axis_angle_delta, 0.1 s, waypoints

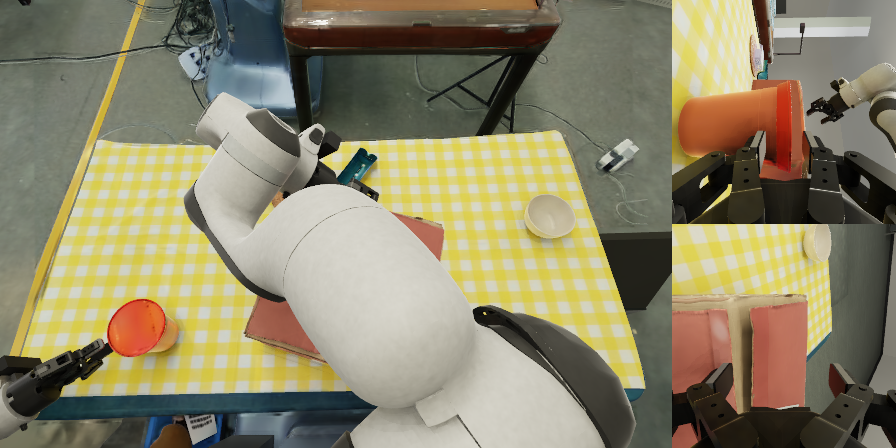R 514 -89 254, -23 -73 -64, -20 -61 77, 85. L 294 446 115, 59 -81 0, 0 0 100, 34. Camera 228 -34 876, 40 0 -91, -1 -100 -1

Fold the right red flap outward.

right position: 0.0 0.0 0.1; rotation: 0.26 0.95 -0.16 0.2; gripper: 8.5
left position: -1.6 1.5 0.0; rotation: 0.77 0.48 -0.42 0.4; gripper: 3.4
